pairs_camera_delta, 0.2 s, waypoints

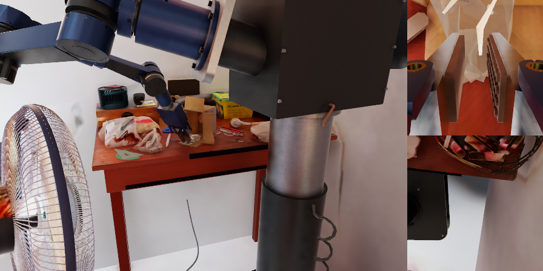R 464 -253 1149, -1 94 34, 91 -13 38, 75. L -69 13 1108, 30 63 71, 85 17 -50, 13. Camera 405, 0 -94 -33

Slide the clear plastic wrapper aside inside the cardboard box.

R: rotation rx=+0.0 ry=+0.1 rz=+0.1 | L: position x=+1 y=-1 z=+1 rotation rx=+0.1 ry=-0.2 rz=+0.2 grip=-1
